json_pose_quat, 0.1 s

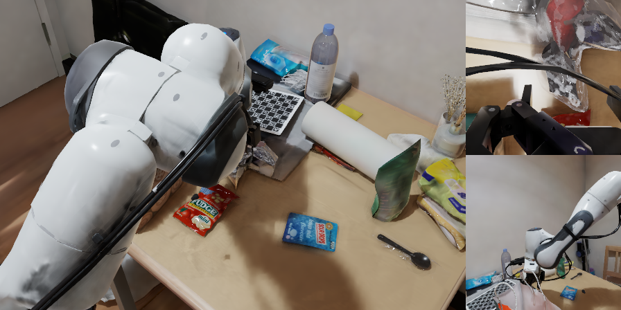R 656 214 124, 14 2 -99, 12 -99 0, 79. Camera -8 -330 971, 54 44 -72, 64 -77 0
{"arm": {"position": [0.656, 0.214, 0.124], "rotation": [0.004, -0.996, -0.060, -0.068], "gripper": 0.079}}

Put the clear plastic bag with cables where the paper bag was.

{"arm": {"position": [0.661, 0.218, 0.082], "rotation": [0.004, -0.996, -0.056, -0.069], "gripper": 0.080}}
